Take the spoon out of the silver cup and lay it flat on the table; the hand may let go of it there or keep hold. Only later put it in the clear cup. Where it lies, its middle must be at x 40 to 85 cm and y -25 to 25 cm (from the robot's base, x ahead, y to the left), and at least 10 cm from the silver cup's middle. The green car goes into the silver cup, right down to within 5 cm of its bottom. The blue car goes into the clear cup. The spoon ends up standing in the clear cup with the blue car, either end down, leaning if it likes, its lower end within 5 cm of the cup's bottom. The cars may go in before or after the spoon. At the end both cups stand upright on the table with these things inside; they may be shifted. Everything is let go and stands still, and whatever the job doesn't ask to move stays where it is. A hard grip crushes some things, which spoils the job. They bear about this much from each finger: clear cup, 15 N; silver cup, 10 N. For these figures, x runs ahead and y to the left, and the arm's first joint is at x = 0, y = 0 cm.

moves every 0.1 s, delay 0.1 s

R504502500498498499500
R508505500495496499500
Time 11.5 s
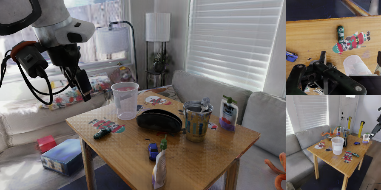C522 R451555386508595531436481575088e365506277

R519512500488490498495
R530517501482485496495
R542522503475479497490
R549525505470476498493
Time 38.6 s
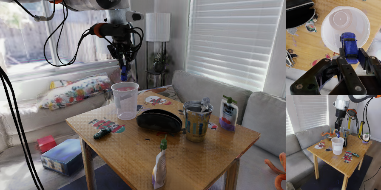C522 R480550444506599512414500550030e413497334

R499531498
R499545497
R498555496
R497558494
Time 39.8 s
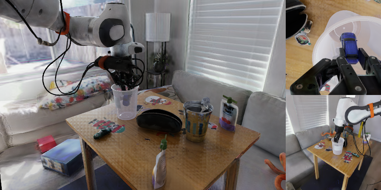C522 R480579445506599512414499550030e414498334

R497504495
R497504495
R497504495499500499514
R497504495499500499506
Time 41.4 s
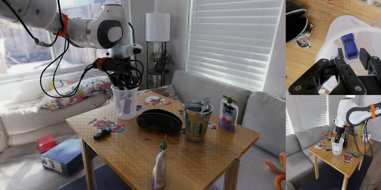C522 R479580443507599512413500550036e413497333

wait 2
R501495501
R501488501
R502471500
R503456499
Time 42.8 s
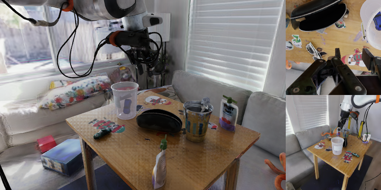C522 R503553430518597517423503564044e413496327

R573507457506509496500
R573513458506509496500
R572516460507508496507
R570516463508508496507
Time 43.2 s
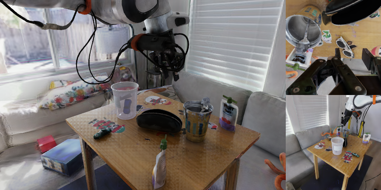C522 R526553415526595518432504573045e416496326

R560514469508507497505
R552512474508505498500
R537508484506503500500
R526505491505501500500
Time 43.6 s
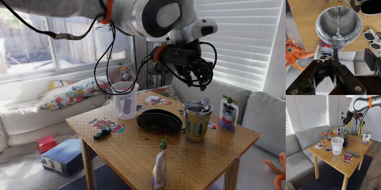C522 R544558404533592520440504580051e421497326

R516501499504500501500
R509498504504498501500
R507498505504498501500
R506498505503498501500
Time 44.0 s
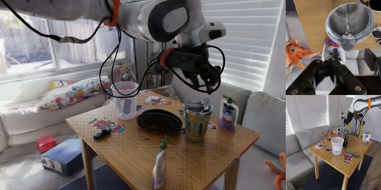C522 R548559402534592521442503581051e423498326

R506499504503498501500
R506499504503498501500
R505499503502498501500
R505500501
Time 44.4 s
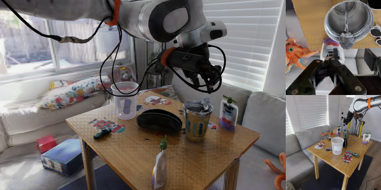C522 R549558403533592523441501581051e423498326

R503500501
hold
hold
R497500500
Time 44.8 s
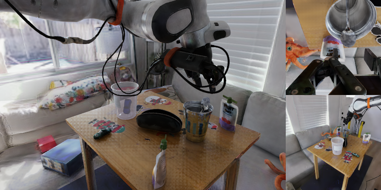C522 R550558403533591524440500580051e425499326

R497500500
R497500500
R497500500
R497500500
R497500500
R497500499
R498500499
R498499499
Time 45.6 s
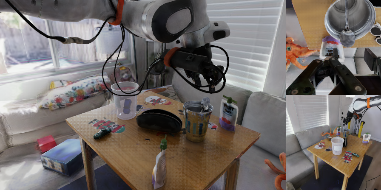C522 R550559403532591524440500580051e425499327

R499499499
R499499499
R500503500
R501507500
R503518503
R506529505500499500500
R508533506
R511532508
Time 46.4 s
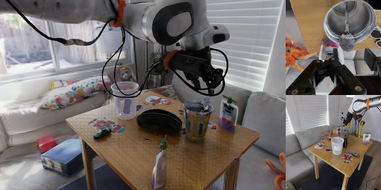C522 R550562403531592523440500580051e425499327

R510523507
R508514505502499498500
R506507504502499498500
R505503503502499497500
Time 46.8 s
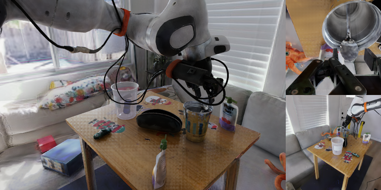C522 R551569405530593523440500580051e428501329

R505502502502499497500
R504503502501499497500
R503504501
R502504500
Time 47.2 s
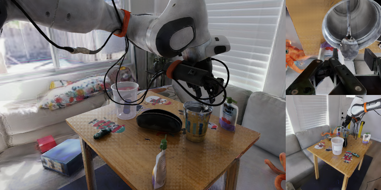C522 R552569405531592524439500579051e428501329

R501502500
R500501500
R500500500500500500491
R500500500500500500491
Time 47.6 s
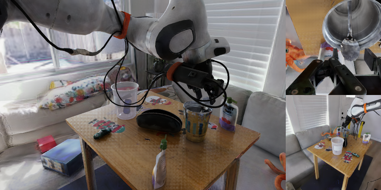C522 R552570405532591525439500579051e428501329

R500500500500500500494
R500501500
hold
hold
R500501501500500500460
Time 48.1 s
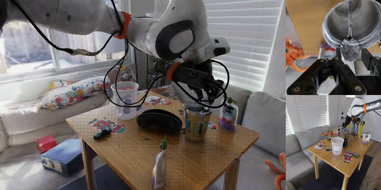C522 R552570405532591525439500579042e428501329

R500500501500500500460
R501500501500500500461
R501500500500500500468
R501500500500500500468
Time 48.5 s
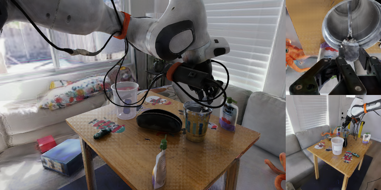C522 R552570405532591525439500579032e428501329

R501500500500500500468
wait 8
R501485501
R502471501
R505450503
R506435504
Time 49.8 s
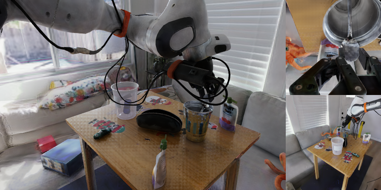C522 R553566406533591525439500579032e428501329

R508425505
R511422506
R507426509498499502490
R503432511496498501490
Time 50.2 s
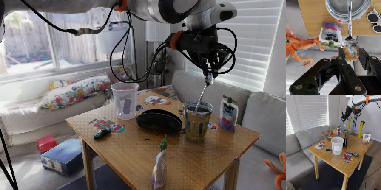C522 R554544407533591526438500578032e429501329

R485460525491491497490
R470486537485483493490
R454510548479477491490
R443522552475473490490
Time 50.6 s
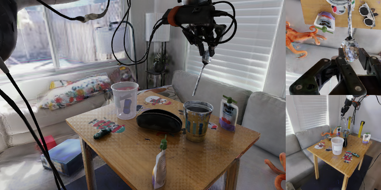C522 R550531415534591525429507570032e431504333

R438526550474472490490
R437526545473471489490
R438524541473471489490
R438522539473471489490
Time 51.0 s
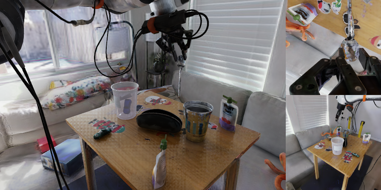C522 R531540435536592515413528541032e426504339

R439521538473471491490
R440521539472472491490
R443521542472472492490
R445522545472472492490
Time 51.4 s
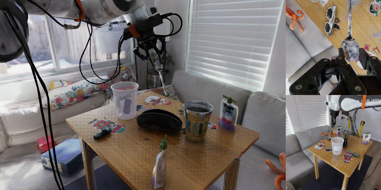C522 R510548450541591504409541502032e421505345

R447520548472472493490
R449519550472472494490
R455522548472473495490
R460526546472474495490
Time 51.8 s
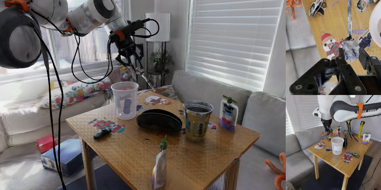C522 R493556463545589495415541467032e419509355

R471537538473475496490
R479546531473476496490
R490557519474476497490
R498564511474477497490
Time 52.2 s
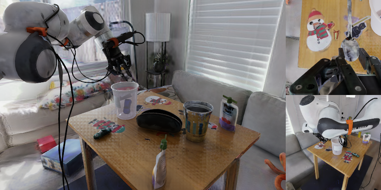C522 R478573476549586484433526431032e417523371

R503561504477480499490
R505556502481482499490
R505539502489487501490
R504525503496491502490
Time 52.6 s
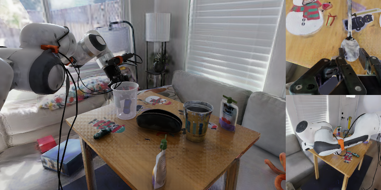C522 R478596477550583475448505414032e417532377

R504510502501495502490
R503502501503497502490
R501502499502498502490
R498502498
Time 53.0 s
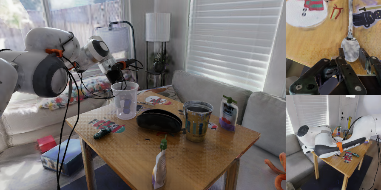C522 R479601478549584477453503412032e419534378

R496502497
R495502498
R495502498
R495502498
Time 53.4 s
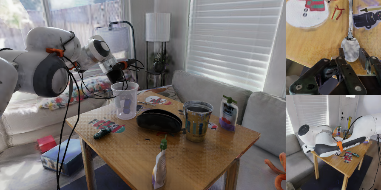C522 R480601478548585477454503411032e420534377

R495502498
R495502498
R496502498
R497502498
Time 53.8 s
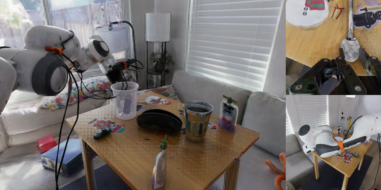C522 R479601478549585478455503411032e419533376

R498502498
R499502499
hold
hold
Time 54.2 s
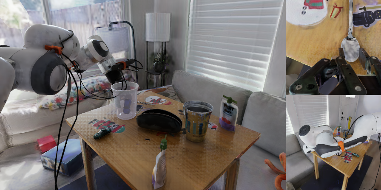C522 R479601478549585478455503411032e419532376

hold
hold
hold
hold
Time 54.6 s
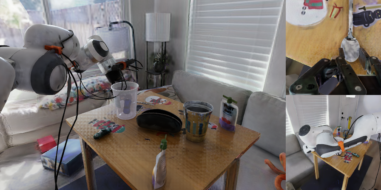C522 R479601478548585478455503411032e419532376

R500490499
R500478499
R497453493
R496428487
R494406482
R491394479500499499490
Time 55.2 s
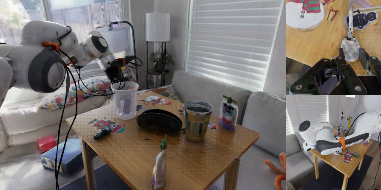C522 R477593476547586478453503412032e418529374

R489398476502498504490
R488407474504498508490
R488420471507497516490
R489429468509496521490
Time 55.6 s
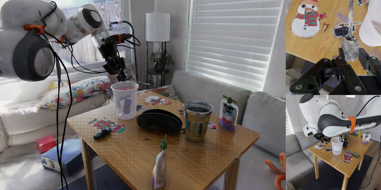C522 R472567470542589482453504412032e416519367

R489437465512496527490
R488442463515495530490
R487446462516495531490
R485449461516494530490
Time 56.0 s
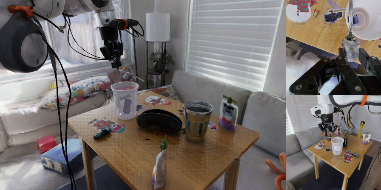C522 R468551462512599496453503412032e420511356

R486455465514494525490
R486462469512494521490
R488472475508494514490
R490480481505494509490
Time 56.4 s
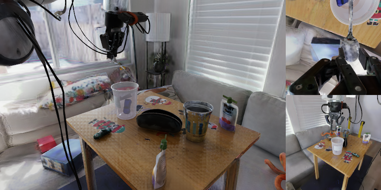C522 R465540455485598512453503412032e422505346

R493487486502495504490
R496491490500495501490
R498492491500495499490
R499491491500495498490
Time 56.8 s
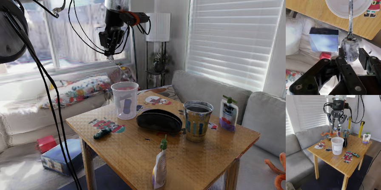C522 R462537452475596516454503411032e422503342

R501490491500496498490
R501490491500496498490
R502491492500497498490
R502493494499498498490
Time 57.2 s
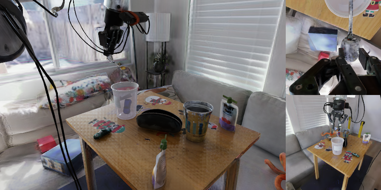C522 R462536451475596516456503410032e422503341

R502497497
R503499500
R504501501
R504501502
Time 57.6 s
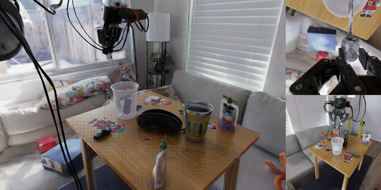C522 R461534449475596515457504410032e421502341

R504501503
R502501503
R502502503
R501501503
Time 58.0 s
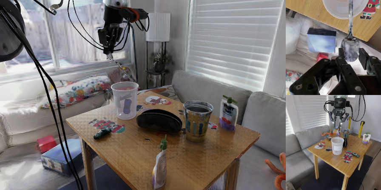C522 R462534449477596515457504410032e422503341

R500501502
hold
hold
hold
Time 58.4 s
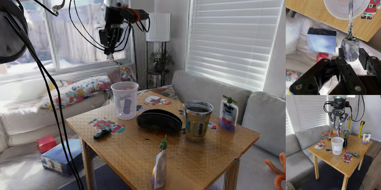C522 R463535450476596515458503410032e422503342

hold
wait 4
R502506499501500502490
R503512498502500504490
R507527496505500509490
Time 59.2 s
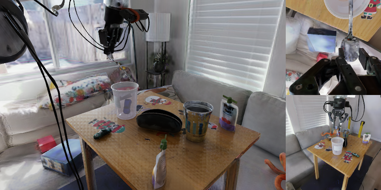C522 R462535450476596515458503409032e422503342

R511540495508500513490
R515549494510500516490
R516553491511500516490
R514552490511500515490
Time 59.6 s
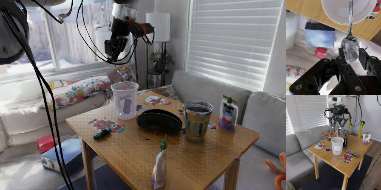C522 R466546449465592517458501409032e424503340

R512550491511501514490
R509542494510501512490
R506536496509501509490
R503526499507501506490
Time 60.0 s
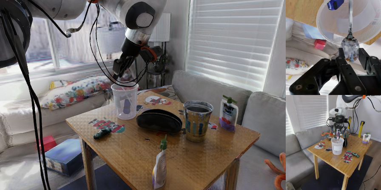C522 R470561446453586522458501409032e427504338

R501520501506501503490
R500513502506502502490
R500508502505502501490
R500505501505502501490
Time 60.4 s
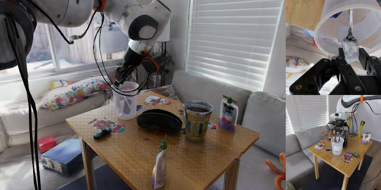C522 R471567446451584523458501409032e429504338

R500502500505501501490
R500501500505501501490
R500501501505502501490
R500501501505502501514
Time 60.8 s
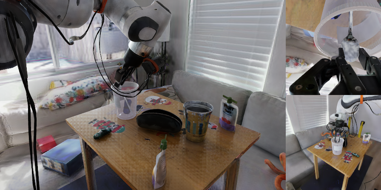C522 R471568446451584523458501409032e429504338

R500501498504502501509
R500500496502501500509
R500498496
R499498498
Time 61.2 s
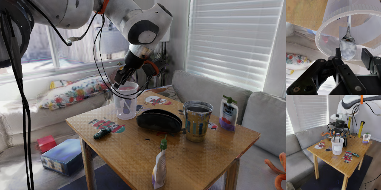C522 R471568446450582528457504410041e428503336

hold
hold
R500501502
R501502502
